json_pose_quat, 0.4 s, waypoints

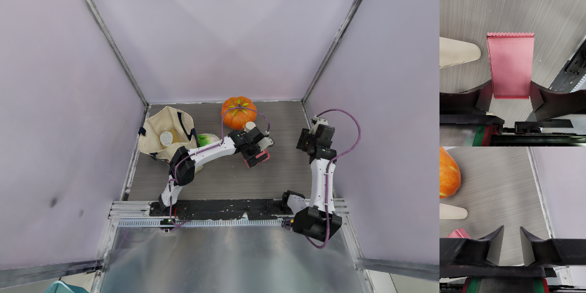R 268 -390 200, 73 -19 -65, -26 -97 -1, 39. L 235 -132 123, 19 -47 -86, -92 -38 1, 81. Camera -170 16 951, 50 2 -87, -1 -100 -3
{"right": {"position": [0.268, -0.390, 0.200], "rotation": [0.051, 0.900, -0.122, 0.415], "gripper": 0.039}, "left": {"position": [0.235, -0.132, 0.123], "rotation": [0.149, 0.802, -0.536, 0.217], "gripper": 0.081}}

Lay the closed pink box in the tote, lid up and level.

{"right": {"rotation": [0.052, 0.900, -0.121, 0.416], "gripper": 0.040}, "left": {"position": [0.247, -0.061, 0.203], "rotation": [0.118, 0.858, -0.421, 0.268], "gripper": 0.077}}
